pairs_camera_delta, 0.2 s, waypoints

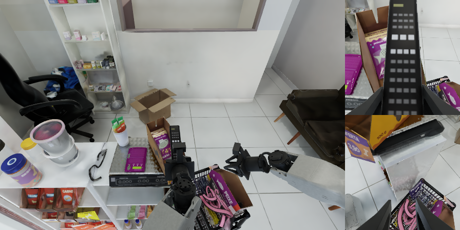R 241 219 748, -68 24 70, 47 -60 65, 29. L 18 173 672, -7 -25 97, 100 -5 6, 44. Base. Camera 852, 0 -74 -67

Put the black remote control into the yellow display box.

R: position x=+0 y=+1 z=+0 rotation rx=+0.7 ry=+0.3 rz=+0.1 grip=+1 | L: position x=+1 y=+0 z=+0 rotation rx=+0.3 ry=-0.6 rz=+0.0 grip=-44 | base forward=-7 left=-18 turn_left=+0.0
